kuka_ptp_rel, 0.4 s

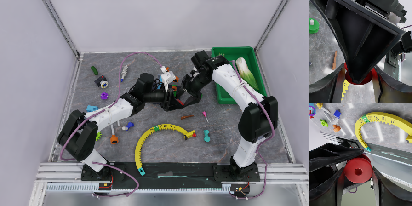R joints 24 104 94 -70 -34 47, 270 -54 193, -11 57 -81, -37 -78 -50, 43. L joints -37 91 57 12 41 -15, 266 -49 187, 14 -95 -28, -82 -27 50, 43. Camera -149 24 948, 48 4 -88, 1 -100 -4

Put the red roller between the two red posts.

R: GRIP(55.8)
L: PTP_REL {A1 -0.07, A2 -0.10, A3 -0.06, A4 -0.20, A5 0.41, A6 0.23}
L: GRIP(28.5)
